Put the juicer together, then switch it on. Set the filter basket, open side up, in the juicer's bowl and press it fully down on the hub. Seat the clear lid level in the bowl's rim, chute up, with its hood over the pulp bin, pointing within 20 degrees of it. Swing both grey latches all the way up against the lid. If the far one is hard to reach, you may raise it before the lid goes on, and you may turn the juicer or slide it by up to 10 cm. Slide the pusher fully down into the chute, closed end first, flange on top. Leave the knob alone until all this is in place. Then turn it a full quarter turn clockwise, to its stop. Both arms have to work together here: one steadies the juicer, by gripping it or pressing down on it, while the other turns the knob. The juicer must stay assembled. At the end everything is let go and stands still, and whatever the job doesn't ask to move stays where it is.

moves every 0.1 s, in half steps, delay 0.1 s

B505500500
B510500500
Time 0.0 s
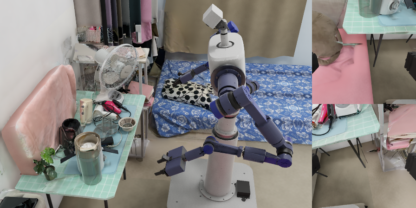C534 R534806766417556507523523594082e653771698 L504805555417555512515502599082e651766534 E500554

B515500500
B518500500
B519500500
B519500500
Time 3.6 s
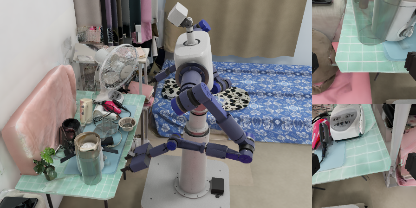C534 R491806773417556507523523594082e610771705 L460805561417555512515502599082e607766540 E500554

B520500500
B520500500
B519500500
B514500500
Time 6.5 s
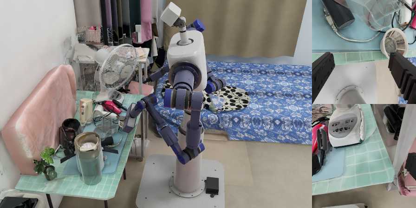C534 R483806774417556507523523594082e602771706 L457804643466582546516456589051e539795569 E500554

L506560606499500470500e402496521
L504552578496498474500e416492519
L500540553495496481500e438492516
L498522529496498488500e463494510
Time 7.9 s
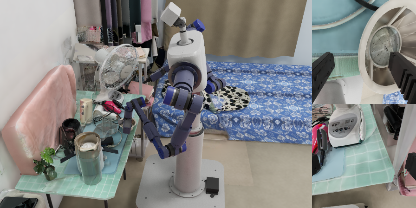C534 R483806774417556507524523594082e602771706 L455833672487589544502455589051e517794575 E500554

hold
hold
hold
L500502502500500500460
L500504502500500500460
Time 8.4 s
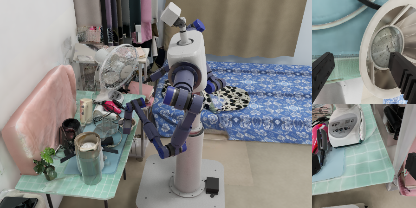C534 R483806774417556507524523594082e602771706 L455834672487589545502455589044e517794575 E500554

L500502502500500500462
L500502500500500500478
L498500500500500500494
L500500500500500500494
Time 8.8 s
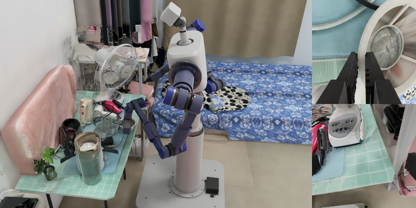C534 R483806774417556507524523594082e602771706 L455834673487588545502455589006e517794575 E500554

L500500500500500500494
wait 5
L500456500
L500412500
L490400489500498500494
L484408474500496500494
L475422453502494502494
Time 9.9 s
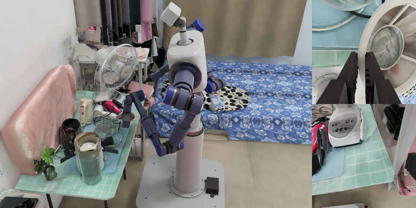C534 R483806774417556507524523594082e602771706 L454819670487589544501456590006e513793578 E500554

L468434438
L462440425500496500494
L458442422500494500494
L458442422
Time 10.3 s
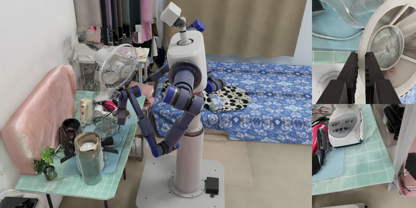C534 R483806774417556507524523594082e602771706 L448805657485589544498455589006e507792575 E500554

L459442419500496500494
L457442420500494500494
L458442422500494502494
L458442422500494502494
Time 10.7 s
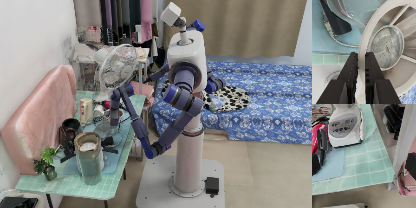C534 R483806774417556507524523594082e602771706 L439793640484589543494455589006e499790571 E500554

L460442421
L460442421500496500494
L457442420500494500494
L457440420500494502494e433468444
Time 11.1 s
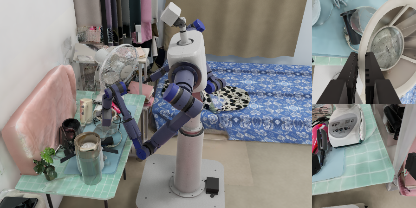C534 R483806774417556507524523594082e602771706 L431781623482589543491455589006e488786566 E500554

L458440422500496502494e431462432
L457442416498496500494
L457440418500494500494
L458440422500494502494e446452427
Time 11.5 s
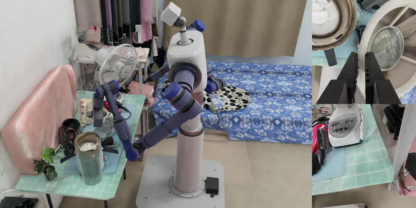C534 R483806774417556507524523594082e602771706 L422769606481589542488455589006e475779555 E500554

L460440421500494502494e450446411
L474466449
L492490485
hold
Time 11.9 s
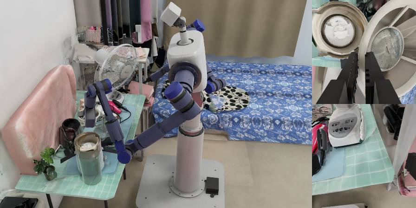C534 R483806774417556507524523594082e602771706 L416759594478588541486455588006e468772544 E500554

hold
L491530493502502500494e520516487
L477604467e572548457
L472662438e613566432
L486642437498500500494e600550442
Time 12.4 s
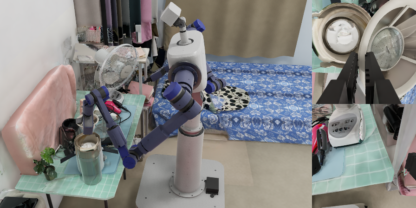C534 R483806774417556507524523594082e602771706 L412773590478588543488454588006e475777539 E500554

L499568468e549522474
L501516492
hold
hold
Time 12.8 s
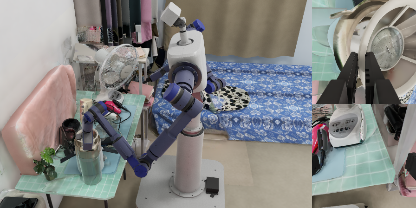C534 R482806774417556507523523595082e602771706 L412787583479588542487455588006e487783533 E500554

hold
L500516500e508504499
L500548500e528514498
L502558500e534516497
L502532500e518508497
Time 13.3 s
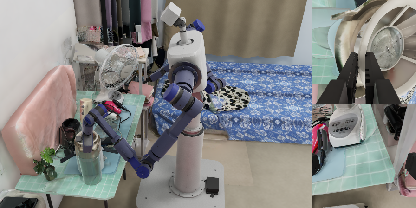C534 R483806774417556507523523594082e602771706 L411790583478588542488455588006e489784532 E500554

L502508500
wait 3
L500502500
L500504500
L500506500
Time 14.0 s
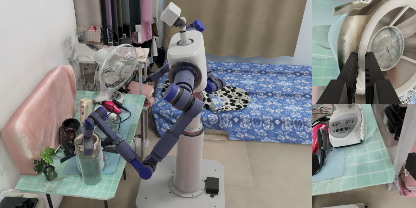C534 R482806774417556507523523594082e602771706 L411795583478588542487455588006e492785532 E500554

L500508500
L500508500
L500504500
L500504500
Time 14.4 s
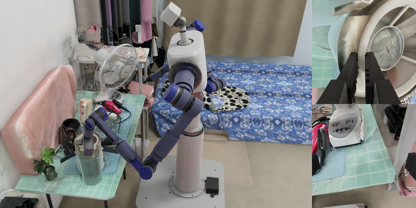C534 R482806774417556507523523594082e602771706 L411796583478588542487455588006e493785532 E500554

L500506500
L500508500
L500500500
L500500500
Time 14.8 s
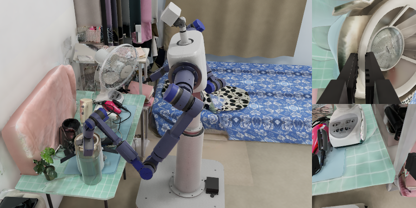C534 R482806774417556507523523595082e602771706 L411796583477588542487454588006e493785532 E500554

L500500500
L502498500
hold
L500498498500500500514
L500496498500500500514
L503478493498500500509
L508464489
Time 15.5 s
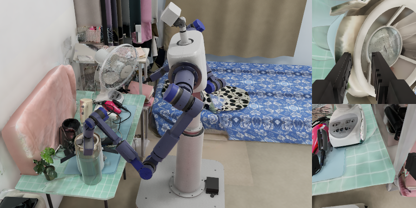C534 R482806774417556507523523595082e602771706 L412795583478588542488455588018e492785532 E500554

L503462506486506500500
L495466523471510498500
L491466532465512499500
L491466534466512501500
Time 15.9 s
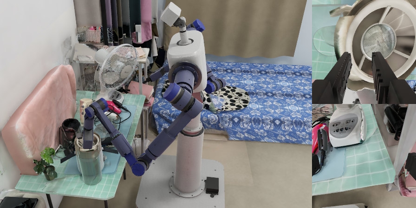C534 R482806774417556507523523595082e602771706 L412788585481593530492468594019e483780534 E500554

L493478521482506501500
L497492507e485488496
Le498494488
hold
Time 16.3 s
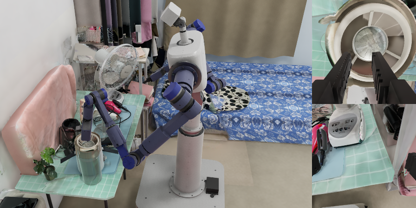C534 R483806774417556507524523594082e602771706 L411785589482596520496479598019e474775537 E500554

hold
hold
L498522512492504499500e497500507
L493566535475508498500e494500525
L491598550464512500500e492500538
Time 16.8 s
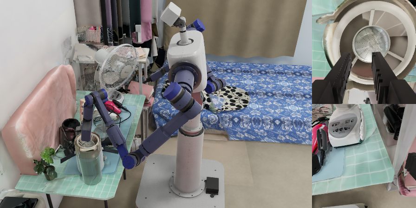C534 R483806774417556507523523594082e602771706 L410788591482597515497484599019e474775538 E500554

L496580539470512501500e495502531
L500536516486506500500e498500514
L501508504
L500500500
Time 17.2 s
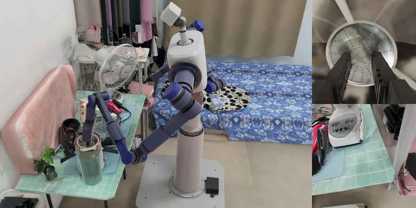C534 R483806774417556507523523594082e602771706 L410801597483598500503500600019e473775543 E500554

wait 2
L500506500
L500508500
L500508500
L500508500
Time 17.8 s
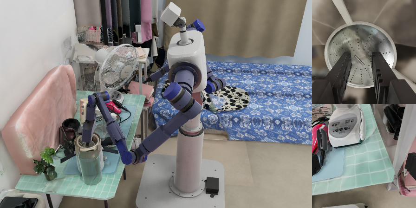C534 R483806774417556507524523594082e602771706 L410801597482598500503500600019e473775543 E500554

L500508500
L500508500
L500506500
L500506500
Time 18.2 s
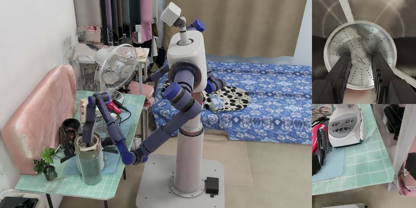C534 R483806774417556507524523594082e602771706 L409803597482598500503500600019e474776543 E500554

L500506498
L500500500
hold
hold
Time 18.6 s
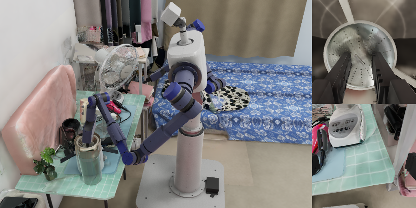C534 R483806774417556507523523594082e602771706 L409803597482598501503500600019e474775543 E500554

hold
L500460500500500500540
L500418500500500500540
L501408518501500506540
L503416532501500508533
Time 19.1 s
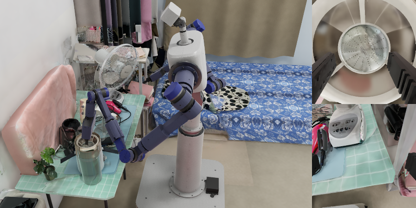C534 R483806774417556507523523594082e602771706 L410793597482598500503501600056e470772545 E500554

L508428553500500514517e461468526
L510436569501500518505e464468528
L506466542500502510500
L502490512
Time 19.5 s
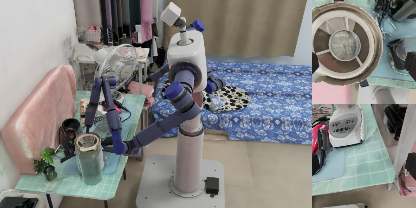C534 R483806774417556507523523594082e602771706 L412779608473596501503500600081e463767550 E500554

hold
hold
hold
hold
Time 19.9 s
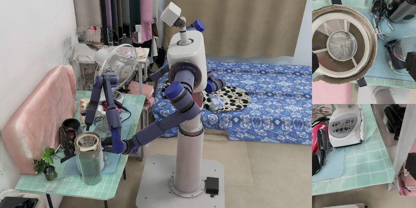C534 R483806774417556507523523594082e602771706 L412778609472596501503500600081e462766551 E500554

L500508512e501502508
L500528551497506496500e501502534
L503552597495512493500e500502567
L510572636491516493500e502500597
L522582662487520494500e508494618
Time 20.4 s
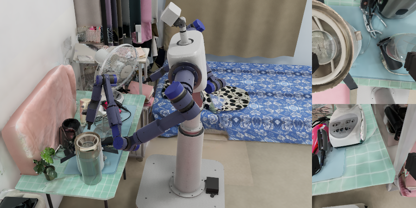C534 R482806774417556507523523595082e602771706 L412784618475597499506502600081e462767558 E500554

L532584673484524498500e516488631
L540580672482524503500e526484636
L544570659483524507500e534478630
L543554641483524511500e538474618
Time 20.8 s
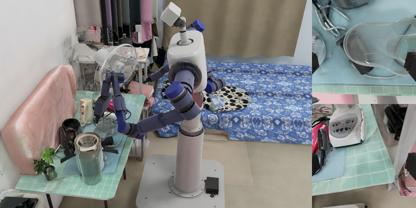C534 R482806774417556507523523595082e602771706 L419804657475596491524515596081e467764587 E500554

L538538616488520512500e539474599
L529522585492516511500e533478574
L518510550493510507500e521486545
L507504519e509492521
